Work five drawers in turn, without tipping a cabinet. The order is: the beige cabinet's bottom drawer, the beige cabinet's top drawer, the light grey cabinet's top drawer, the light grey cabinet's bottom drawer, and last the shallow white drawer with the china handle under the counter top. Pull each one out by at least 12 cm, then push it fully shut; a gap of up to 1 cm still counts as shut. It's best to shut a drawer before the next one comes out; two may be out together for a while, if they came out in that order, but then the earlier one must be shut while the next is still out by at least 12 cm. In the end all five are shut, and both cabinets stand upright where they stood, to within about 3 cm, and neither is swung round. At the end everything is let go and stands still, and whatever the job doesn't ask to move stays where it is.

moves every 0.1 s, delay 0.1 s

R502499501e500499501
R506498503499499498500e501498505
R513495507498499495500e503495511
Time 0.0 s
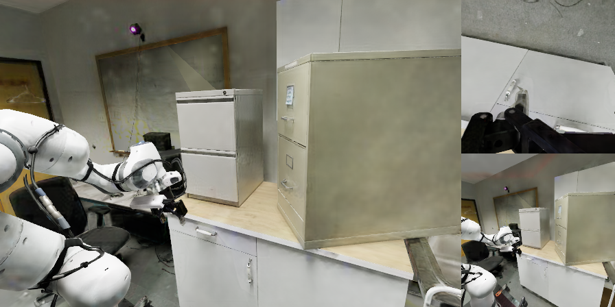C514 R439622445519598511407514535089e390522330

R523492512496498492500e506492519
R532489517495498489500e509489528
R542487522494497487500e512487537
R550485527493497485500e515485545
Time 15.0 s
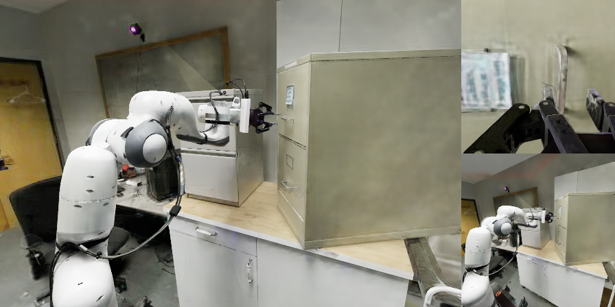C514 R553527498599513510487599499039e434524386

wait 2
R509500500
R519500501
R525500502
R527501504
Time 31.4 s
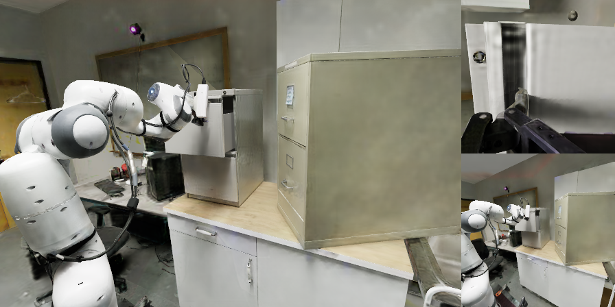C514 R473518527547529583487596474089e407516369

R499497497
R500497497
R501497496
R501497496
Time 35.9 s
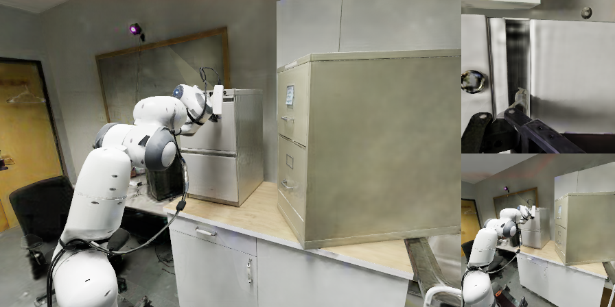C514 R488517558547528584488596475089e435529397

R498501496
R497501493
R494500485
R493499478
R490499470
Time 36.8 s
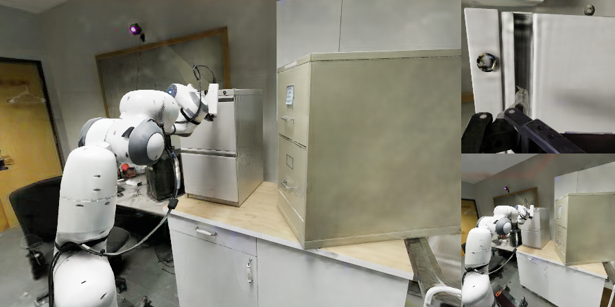C514 R481515550546526585489597477089e429524389

R481543478498502501500
R485548486
R488549492
R489547498
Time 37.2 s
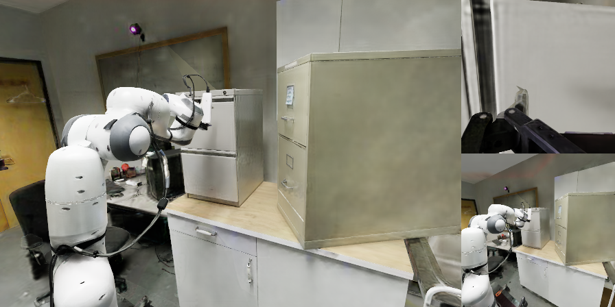C514 R474527546546527585488596475089e424520383

R488544502
R487542505
R487541507
R489541510
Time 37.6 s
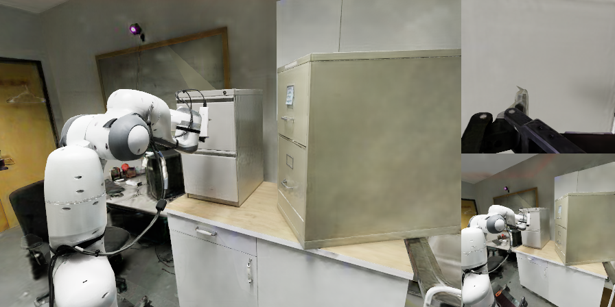C514 R470542546546528584488596475089e423520383

R490542512
R491541513
R491541514501503500500
R491541514501503500500
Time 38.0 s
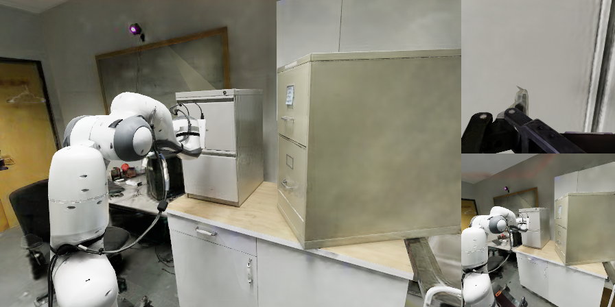C514 R465556547545529585488596474089e424521386

R490540515501503500500
R490540515501503500500
R489540516501503499500
R489540517502503499500
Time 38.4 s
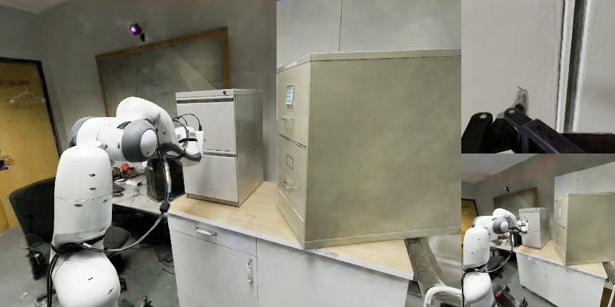C514 R461570549545530584487595473089e425523389

R489540518502503499500
R493527516502502499500
R495523517502502499500
R498519518502502499500
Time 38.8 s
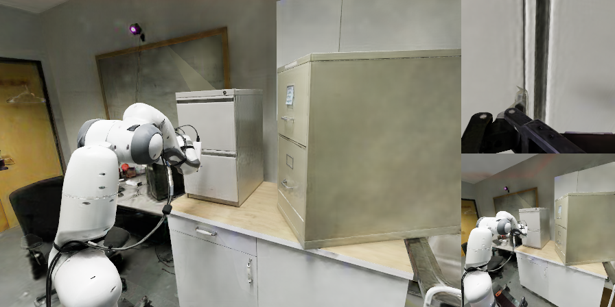C514 R457582552545530584487595473089e427525394

R498517518503502499500
R498513518503502499500
R500509520503502499500
R502505521503502499500
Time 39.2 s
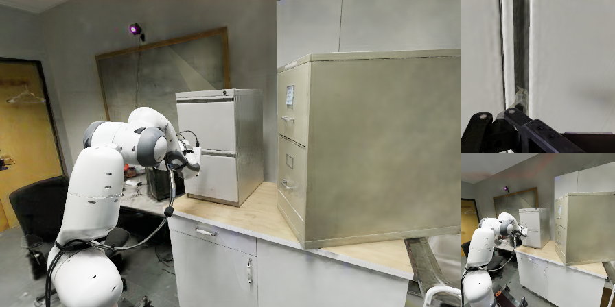C514 R456589554545530584487595473089e428527397

R504502522503502499500
R504501522503502499500
R504501522502502499500
R504501521502502498500
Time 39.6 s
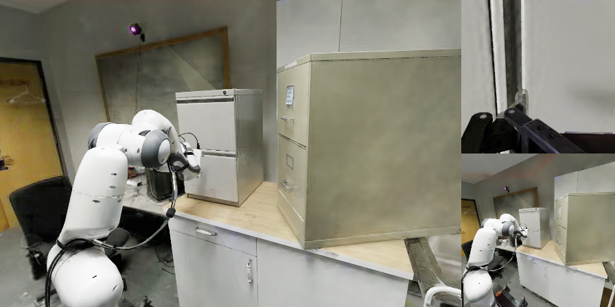C514 R456592556546530584486595473089e430529399

R504501521502502498500
R504501520502501498500
R504499517502501497500
R504497515502501497500
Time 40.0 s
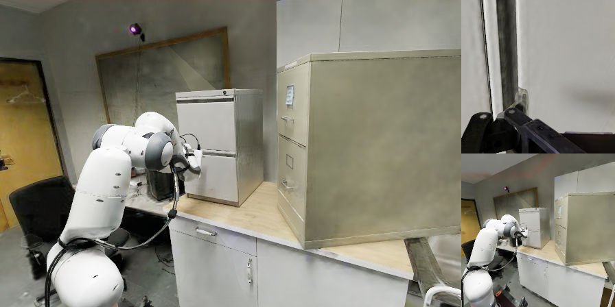C514 R456593558546530584485595473089e431531401

R503496513502502498500
R503495513502502498500
R502495512502502498500
R502497511
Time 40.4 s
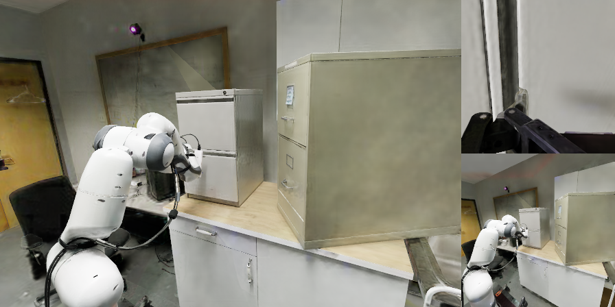C514 R457593560546529584486596474089e431532402

R501499507
R501500504
hold
hold
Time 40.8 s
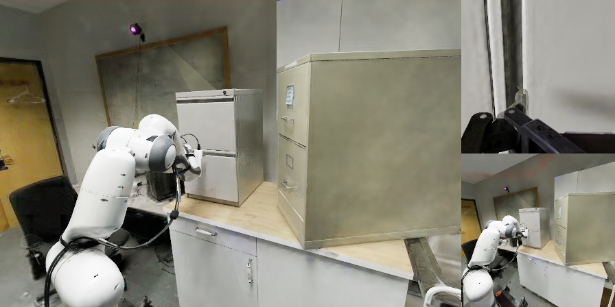C514 R457593562547528584487596476089e432533404

hold
R500500498
R500500498
R500500498
R500500498
R500500498
R501500498
R501500498
R504501504
R507501510
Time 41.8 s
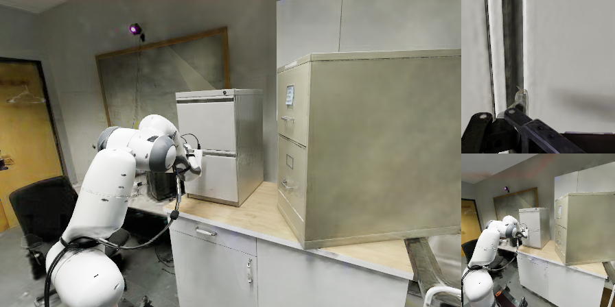C514 R457593563547528584487596475089e432534404

R510501516
R513502522
R511504523
R509505522
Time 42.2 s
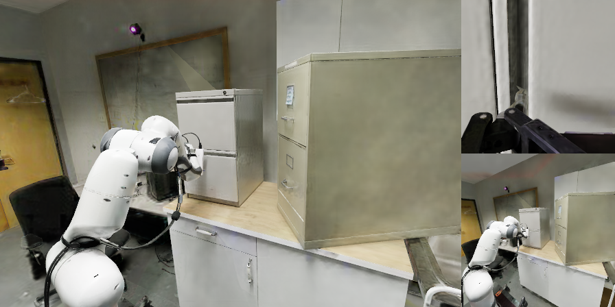C514 R460592565548528583488596475089e433535406

R505506519
R502505517
R500506514
R500507512
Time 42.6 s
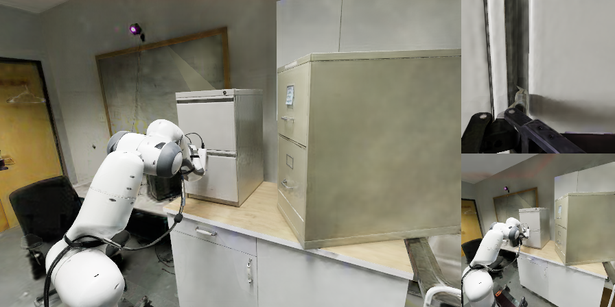C514 R462593569549528583487596475089e435538409

R499508510
R499507508
R498512506499498501500
R497518504
R496526501497498502500
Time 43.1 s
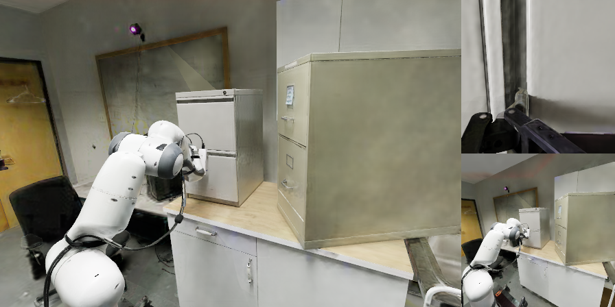C514 R462593570549528583487596475089e436539410

R494533499496498502500
R494540497495498503500
R492548495494498503500
R491549492494498503500
R490549490494498503500
R488550486494498503500
R486551482494498503500
R483552477494498504500
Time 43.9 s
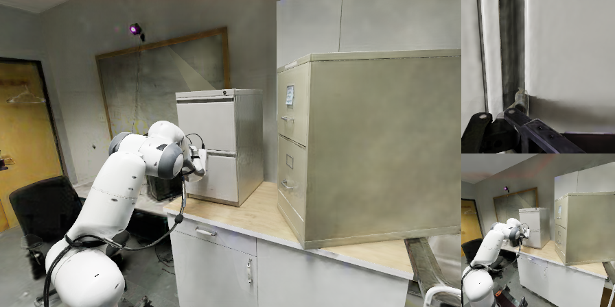C514 R462594570549527583488596475089e436539410

R480552471494498505500
R477552464493498505500
R474552459493498505500
R472552454493498505500
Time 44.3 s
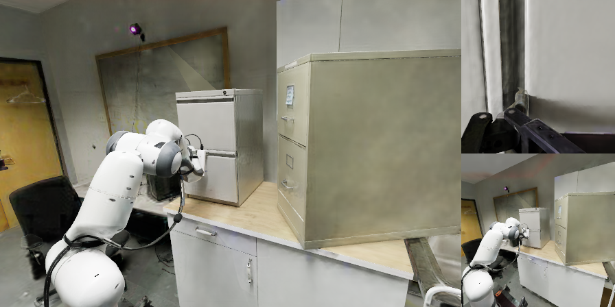C514 R461594567550526583488596476089e434537408

R475552460493497505500
R473552458493497505500
R471552454493497505500
R474552459493497505500
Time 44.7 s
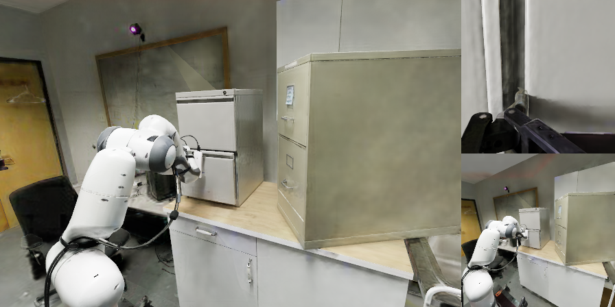C514 R458594561550526583489597477089e431533403

R472552455492497506500
R470552451492497506500
R473552457492497506500
R471552454492497506500
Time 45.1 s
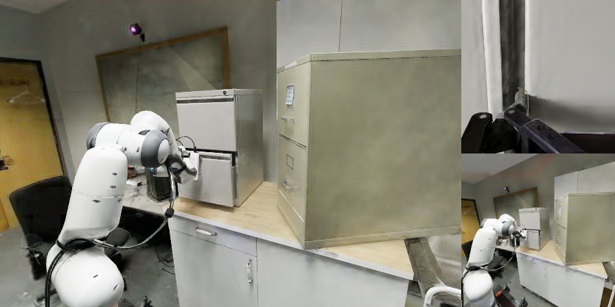C514 R455594554550526583489597477089e428528399

R469552451493497506500
R473552457493497506500
R471552453493497506500
R469552450492497506500
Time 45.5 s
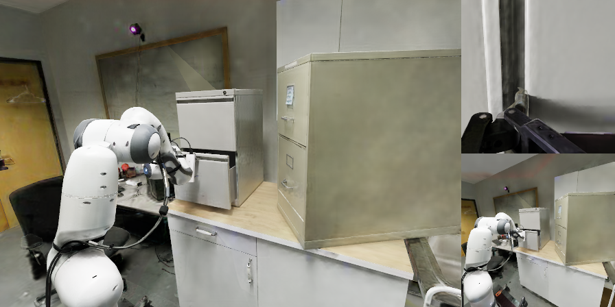C514 R451594547550526582489597477089e424525393

R473553457492496506500
R471553453492496506500
R481542473493496505500
R490532491495497505500
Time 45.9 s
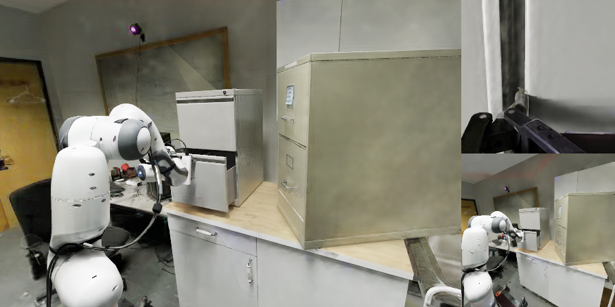C514 R448594540550525583489597477089e420522388

R492515497496497504500
R493498499498497504500
R493498499498497504500
R493498499498497503500
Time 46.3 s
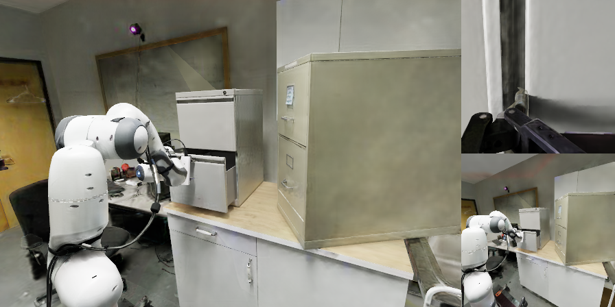C514 R447594539550526583489597477089e419521387

R495498499499497502500
R496498499499497502500
R496498499499497502500
R496498499499497502500
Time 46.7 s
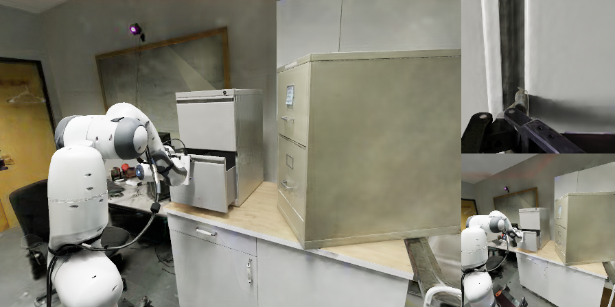C514 R447594539549527583488596476089e419521387

R497498499
R498498499
R499498500
R500498500
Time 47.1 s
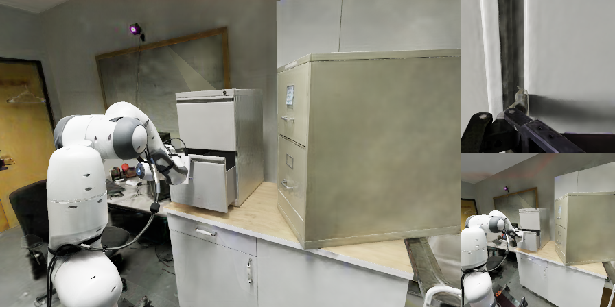C514 R446593539547529583487596474089e419521386

R501498501
hold
hold
hold
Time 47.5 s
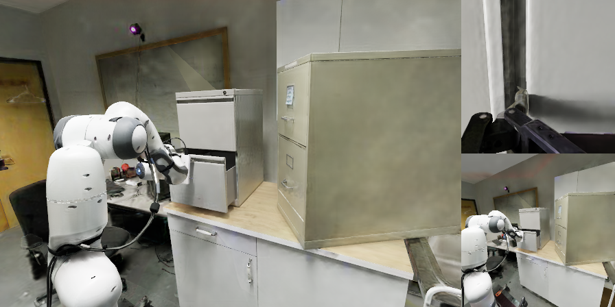C514 R446593539547528584487596474089e419520386

R502503504
R503506507
R506506512
R508507516
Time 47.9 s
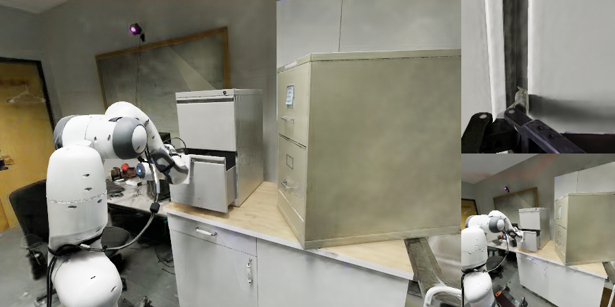C514 R446593539547528584488596475089e419521386

R510507522
R513507527
R517507535
R521507542
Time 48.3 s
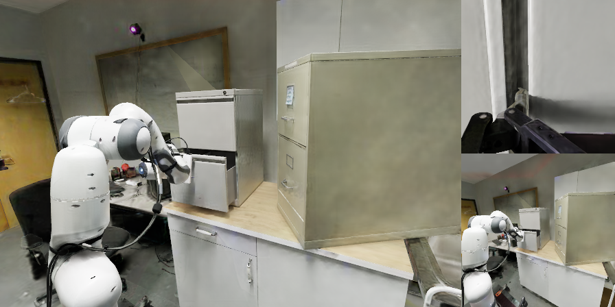C514 R447593542546528584487596476089e421522389

R524507547
R525507550
R526507552
R526507552
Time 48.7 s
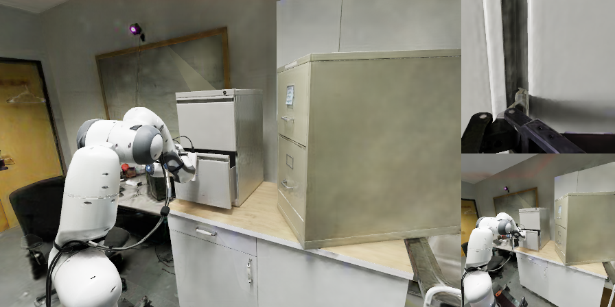C514 R452593551546528584487596476089e427526395

R526507552
R526507552
R525507548
R523507545
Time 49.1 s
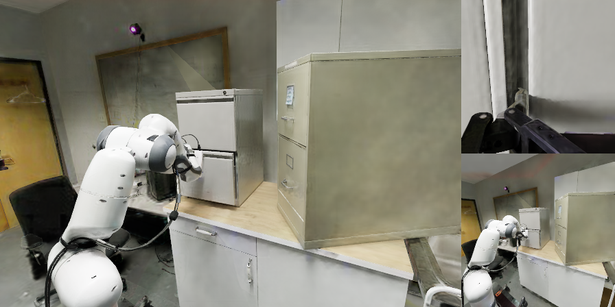C514 R457593562546528585487596476089e433533403

R519507538
R516507532
R514507527
R512507523
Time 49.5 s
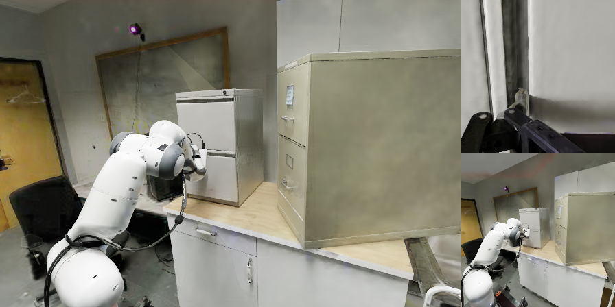C514 R461593570545528585486596476089e437539409

R511507520499502498500
R511507520499502498500
R509507516499502498500
R507507512499502498500
R506507510499502498500
R504507507499502498500
R503507504499502498500
R502507502499502498500
R500507499499502498500
R501507499499502498500
R501507499499502498500
R501507499499502498500
R501507499499502498500
R501507499499502498500
R501507499499502498500
R501507499499502498500
R501507499499502498500
R501507499499502498500
R501507499499502498500
R501507499499502498500
R501507499499502498500
R501507499499502498500
R499503494499502498500
R498499490499502498500
R494498483499502498500
R491497476499503498500
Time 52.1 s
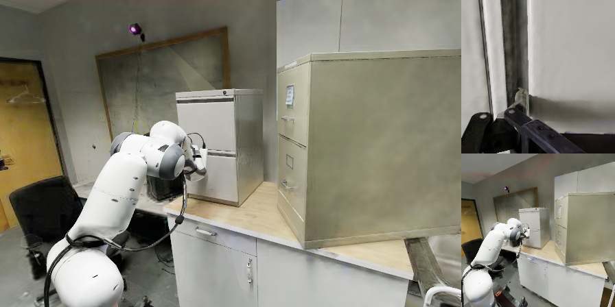C514 R461593570545528585486596475089e437539409

R488497467499503498500
R486498461499503498500
R486506454499504498460
R487514449499504498460
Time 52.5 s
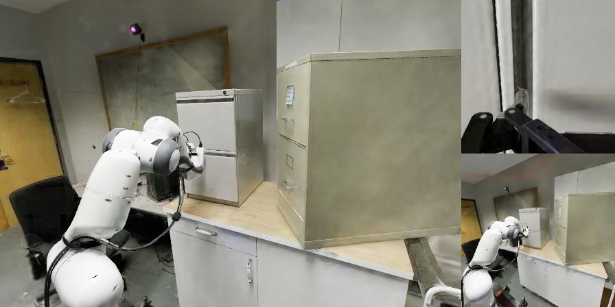C514 R456590565544528585487596475087e434535405

R489524447499505498460
R491530447499506498463
R492534448499507498472
R492536450499507498481
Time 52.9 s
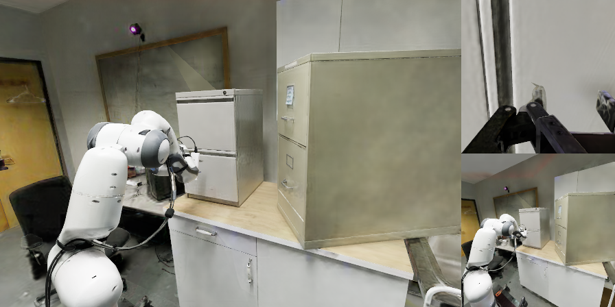C514 R452596553545529584486596474054e429528398

R493536452499506498490
R494535454499506498500
R495535456500506497500
R495534457500506497500
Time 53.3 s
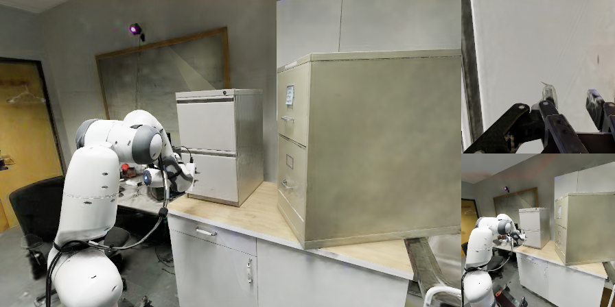C514 R449607542548531582485595472039e425525394

R495534458500506497500
R494533458500505497500
R494533459501505497500
R493532459501505497500
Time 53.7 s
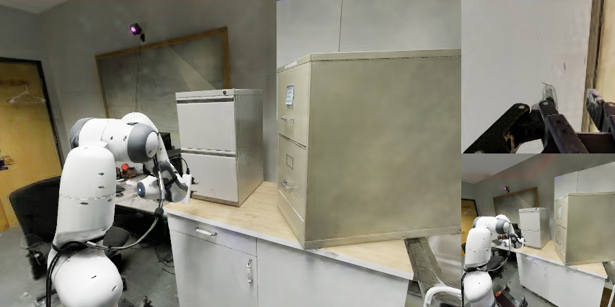C514 R448619532551533579485594471039e423524392

R492532460501505497500
R491531461501505497500
R491532464501504497500
R492533466501504497500
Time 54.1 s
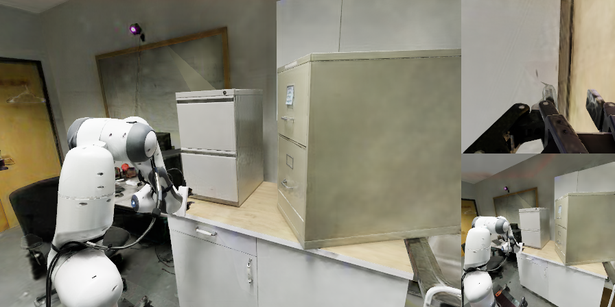C514 R446630521554534577484594470039e423524392

R493536470501504497500
R493540473501504497500
R494545479501504498500
R494549483500504498500
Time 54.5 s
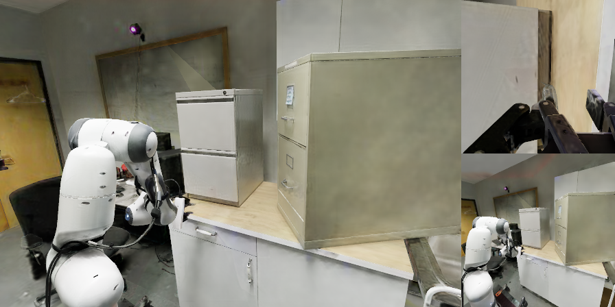C514 R444640512558533575484594471039e423525394

R496552489500504498500
R498554493500504498500
R501556499499504498500
R503557503499504498500
